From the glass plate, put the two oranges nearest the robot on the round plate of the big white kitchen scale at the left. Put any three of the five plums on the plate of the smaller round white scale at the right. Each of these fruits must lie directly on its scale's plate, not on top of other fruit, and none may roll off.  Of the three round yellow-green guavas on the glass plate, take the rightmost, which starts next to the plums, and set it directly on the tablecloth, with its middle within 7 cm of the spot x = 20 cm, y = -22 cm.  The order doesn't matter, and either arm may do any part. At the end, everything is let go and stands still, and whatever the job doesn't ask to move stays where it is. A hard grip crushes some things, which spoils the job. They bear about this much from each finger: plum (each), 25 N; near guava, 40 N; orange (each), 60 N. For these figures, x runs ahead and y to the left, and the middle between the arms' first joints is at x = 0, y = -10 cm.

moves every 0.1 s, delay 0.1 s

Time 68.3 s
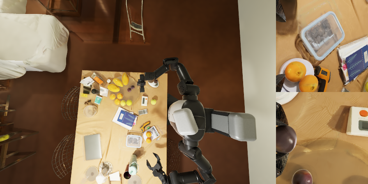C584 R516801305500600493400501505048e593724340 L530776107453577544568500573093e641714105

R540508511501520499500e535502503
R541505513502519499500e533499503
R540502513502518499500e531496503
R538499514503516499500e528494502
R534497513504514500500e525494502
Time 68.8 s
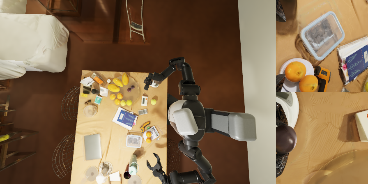C584 R537802312500600496409501542048e609724341 L530776107453577544568500573093e641714105

R529496511503512500500e521493502
R525496509502510499500e516493502
R518496508502507499500e511495501
R510498505502503500500e506497501
R504499502e502498500
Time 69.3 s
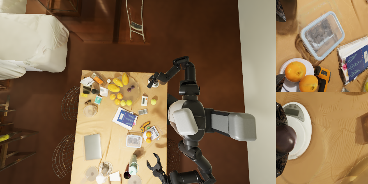C584 R547801315500600500416501554048e616722342 L530776107453577544568500573093e641714105

hold
hold
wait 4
R500506500
R500512500
R502516499
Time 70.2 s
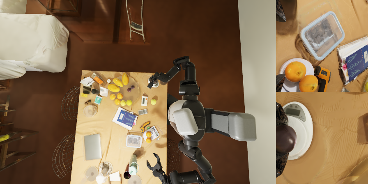C584 R547803316500600500416500554048e617722341 L530776107453577544568500573093e641714105

R501516499
R501516499
R501515499
R501515499e505512491
R501513499e505512491
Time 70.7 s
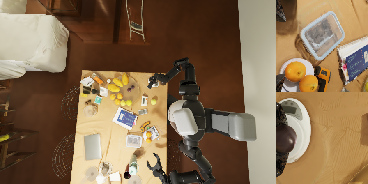C584 R547811316500600501416499554048e618726339 L530776107453577544568500573093e641714105

R502510498
R501507499
R500504499500500500514
R500502499500500500514
R500501499500500500511
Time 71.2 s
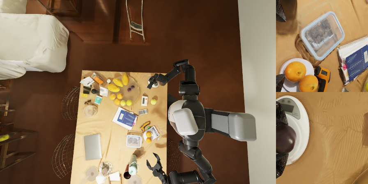C584 R547813315500600500416500554059e619728337 L530776107453577544568500573093e641714105

R500501500500500500505
hold
hold
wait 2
R500478499
R500455499
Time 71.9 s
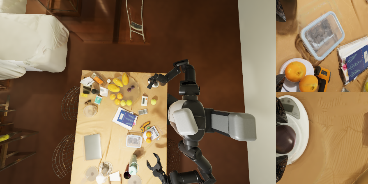C584 R548810315501600500416501554062e619727338 L530776107453577544568500573093e641714105

R497451501500500501530
R498460501500500501530
R499479501500500500523
R499493500500499500509
hold
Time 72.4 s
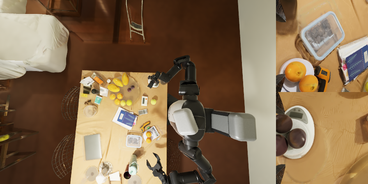C584 R547795315500600500416500554092e616719343 L530776107453577544568500573093e641714105

hold
hold
hold
hold
hold
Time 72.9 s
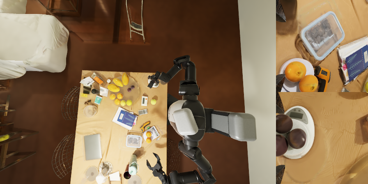C584 R547794315500600500416500554092e616719343 L530776107453577544568500573093e641714105

hold
hold
hold
hold
hold
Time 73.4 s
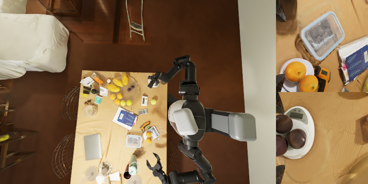C584 R547794315500600500416500554092e616719343 L530776107453577544568500573093e641714105

hold
hold
hold
hold
hold
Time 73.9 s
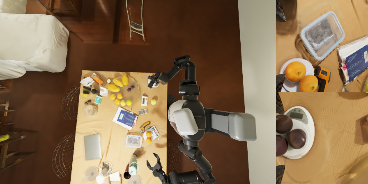C584 R547794315500600500416500554092e616719343 L530776107453577544568500573093e641714105

done
